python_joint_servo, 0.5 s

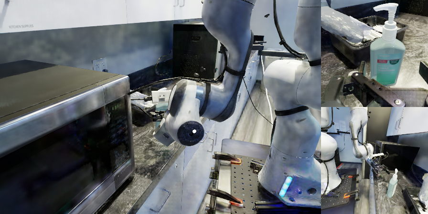R joints 44 9 -31 -156 -96 112 -18, 428 -131 124, 42 -87 -27, -90 -44 1, 88. Camera 218 629 493, 27 -87 -40, -95 -30 0
arm.servo_j([0.765, 0.151, -0.534, -2.726, -1.682, 1.963, -0.316])
arm.gripper.move(0.088)

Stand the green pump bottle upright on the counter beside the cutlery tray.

arm.servo_j([0.767, 0.161, -0.538, -2.721, -1.684, 1.967, -0.313])
